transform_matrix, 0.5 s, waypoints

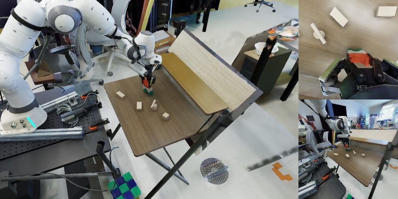R 661 81 77, -1 0 -100, -40 92 0, 59. Camera 316 -894 891, 26 69 -68, 94 -35 0
matrix: -0.916 -0.401 -0.011 0.661 -0.401 0.916 -0.002 0.081 0.011 0.003 -1.000 0.077; gripper: 0.059

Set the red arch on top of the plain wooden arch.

matrix: -0.913 -0.407 0.000 0.664 -0.407 0.913 -0.004 0.079 0.001 -0.003 -1.000 0.073; gripper: 0.083
